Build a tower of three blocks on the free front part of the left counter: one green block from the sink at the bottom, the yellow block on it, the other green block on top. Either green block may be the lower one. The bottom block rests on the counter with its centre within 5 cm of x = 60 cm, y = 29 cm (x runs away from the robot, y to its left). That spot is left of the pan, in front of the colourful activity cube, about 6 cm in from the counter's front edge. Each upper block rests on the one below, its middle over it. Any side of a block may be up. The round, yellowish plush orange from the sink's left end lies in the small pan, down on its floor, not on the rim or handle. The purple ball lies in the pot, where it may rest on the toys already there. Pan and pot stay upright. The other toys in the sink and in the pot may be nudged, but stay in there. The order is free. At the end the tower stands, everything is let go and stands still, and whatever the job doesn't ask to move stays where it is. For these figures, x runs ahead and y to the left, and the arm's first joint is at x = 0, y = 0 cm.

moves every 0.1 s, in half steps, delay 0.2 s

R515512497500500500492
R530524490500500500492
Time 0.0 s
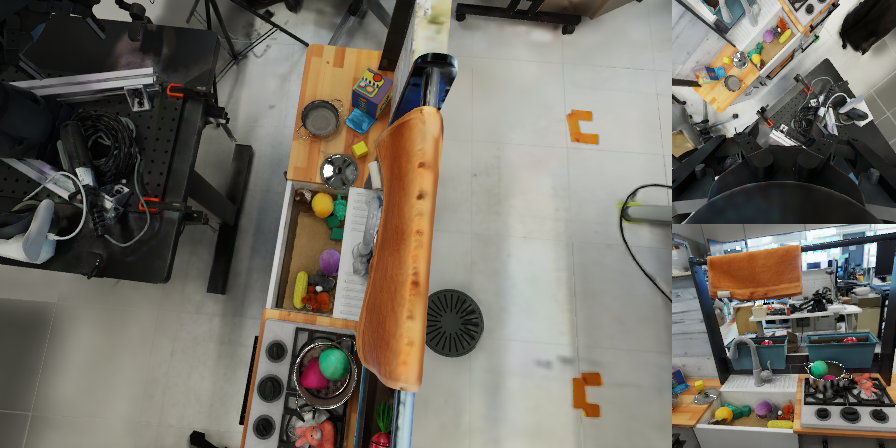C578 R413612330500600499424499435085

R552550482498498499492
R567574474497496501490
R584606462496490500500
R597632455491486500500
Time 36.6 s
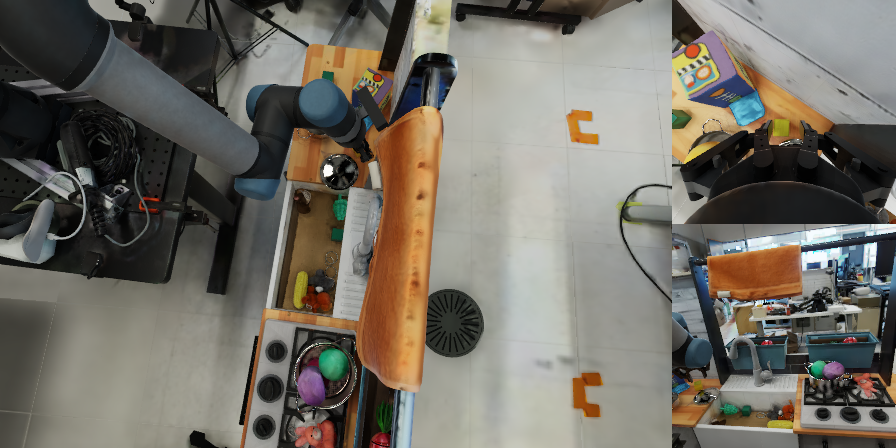C578 R516721346531594514544498410043

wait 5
R496502503
R495504506503498499500
R491508509
R487512512
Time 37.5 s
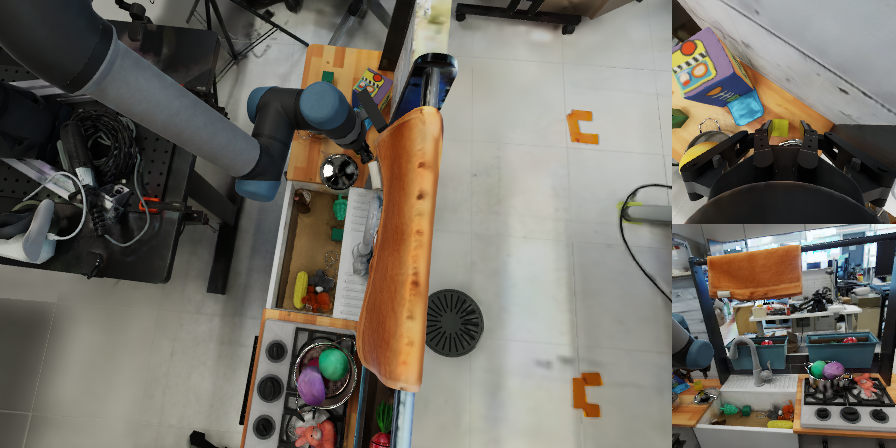C578 R517722346531594514545498411043

R487518512503498499500
R488522510
R492526507
R493530505
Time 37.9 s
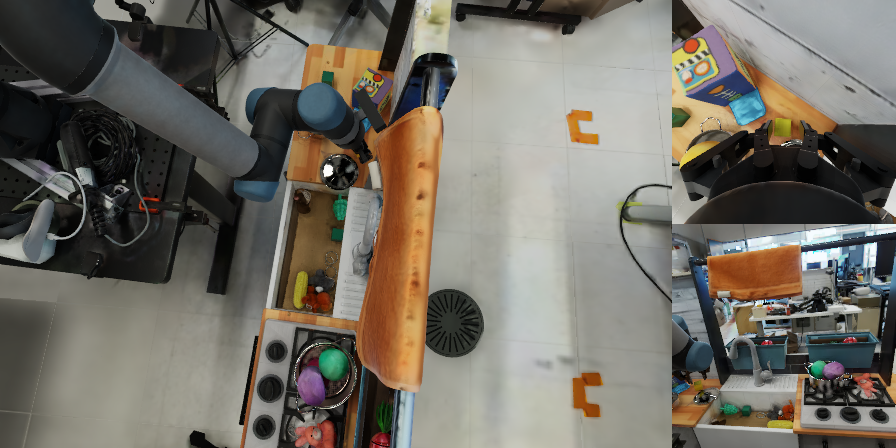C578 R516723347532594515545499411043

R495532504
R496532503
R496524503500500500460
R499516502500500500460
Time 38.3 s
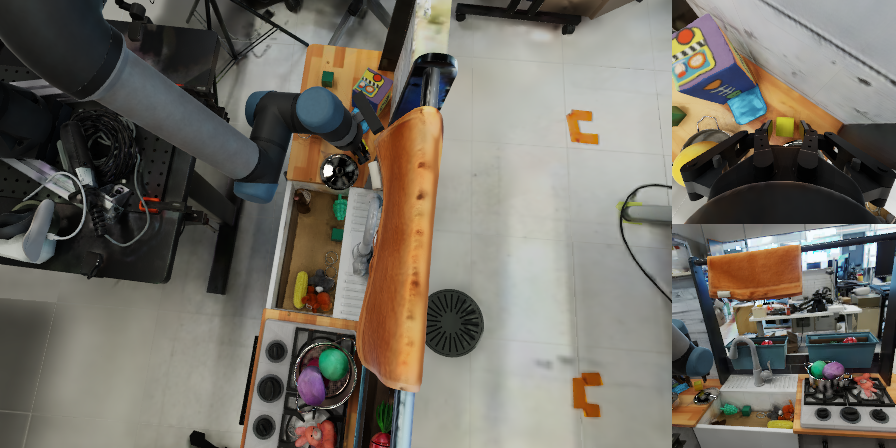C578 R515726347532594516546499411043

R499510502500500500460
R499504502500500500460
R499502502500500500473
R499502502502500501473
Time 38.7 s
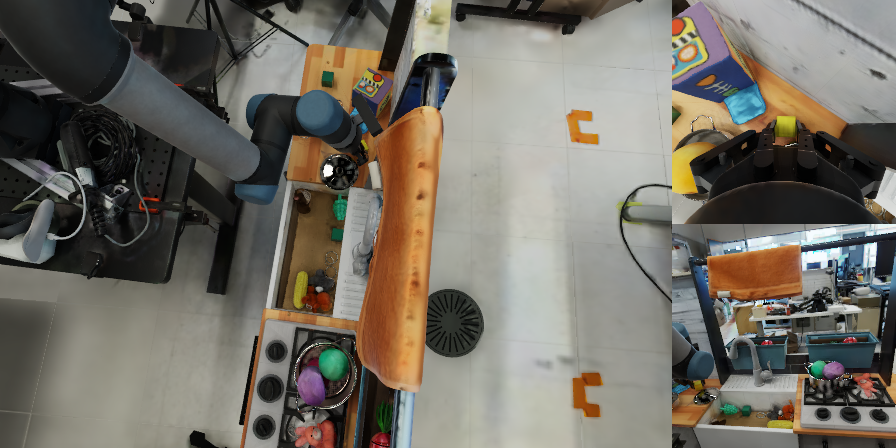C578 R515728347532593516546499411027

R499502502502500501473
hold
hold
hold
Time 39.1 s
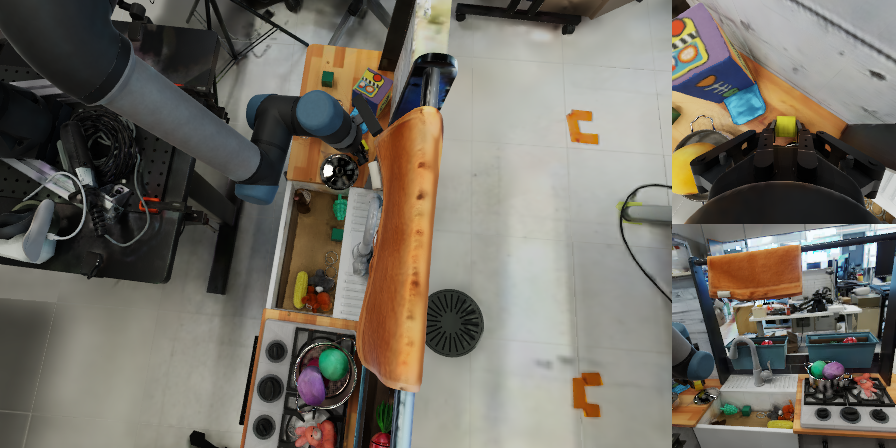C578 R515728347532593516546500411027

R497502501
R497502501
R495484502
R495466502
R483436516500504500490
R475410528500508500490
R461392563498522499490
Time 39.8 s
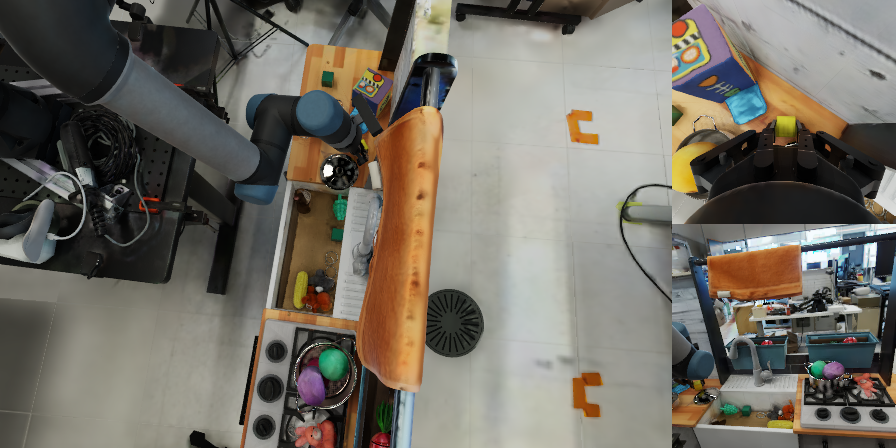C578 R514727348531594516545500411027

R448382593498534499490
R439390628499550497490
R433400654499562497490
R431424674499570497490
